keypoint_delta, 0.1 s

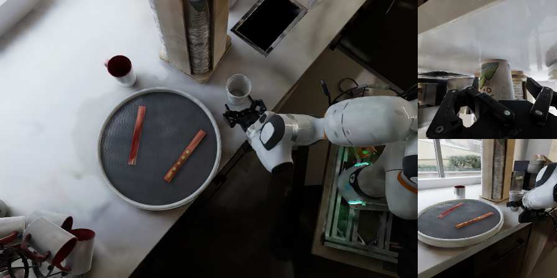R 108 1089 413, -33 48 81, -93 0 -37, 85. Camera 1131, 0 97 24, 100 0 0

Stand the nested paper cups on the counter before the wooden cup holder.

R525451458502497500509498508
